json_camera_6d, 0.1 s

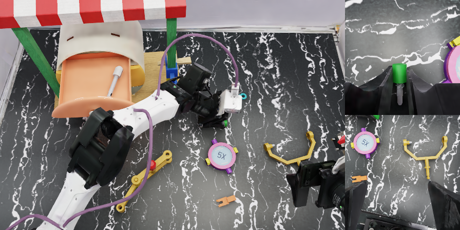R 292 119 631, -15 -47 87, 98 -16 8, 89. L 154 21 917, 83 35 43, -16 89 -42, 19. Camera 853, 0 -44 -90
{"right": {"position": [0.292, 0.119, 0.631], "rotation": [-0.099, -0.867, -0.488, 0.984, -0.159, 0.082], "gripper": 0.089}, "left": {"position": [0.154, 0.021, 0.917], "rotation": [0.536, -0.281, -0.796, -0.158, 0.892, -0.422], "gripper": 0.019}}

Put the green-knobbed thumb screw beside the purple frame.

{"right": {"position": [0.292, 0.119, 0.631], "rotation": [-0.099, -0.867, -0.488, 0.984, -0.159, 0.082], "gripper": 0.089}, "left": {"position": [0.161, 0.030, 0.912], "rotation": [0.517, -0.282, -0.808, -0.194, 0.881, -0.432], "gripper": 0.000}}
